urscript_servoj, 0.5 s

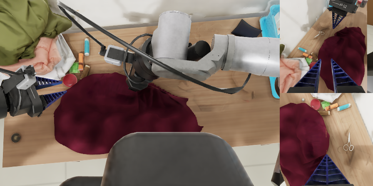R joints -94 -43 73 -103 93 -65 98, 369 49 105, 11 40 -91, 96 -27 0, 0. L joints 13 62 27 -123 109 68 139, 316 241 157, 38 -72 -58, -88 -47 0, 29. Camera 119 1 862, 25 3 -97, 0 -100 -3
servoj([-1.6362, -0.7555, 1.2671, -1.7935, 1.6216, -1.1423, 1.7110]) # right
rq_move(255) # right
servoj([0.2266, 1.0883, 0.4746, -2.1534, 1.8991, 1.1954, 2.4254]) # left
rq_move(183) # left

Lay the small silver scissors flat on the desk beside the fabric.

servoj([-1.3969, -1.1130, 1.1687, -1.9904, 1.6168, -0.9603, 1.5435]) # right
servoj([-0.6418, 1.1781, -0.2922, -1.9755, 1.6345, 1.3146, 2.1404]) # left
rq_move(185) # left
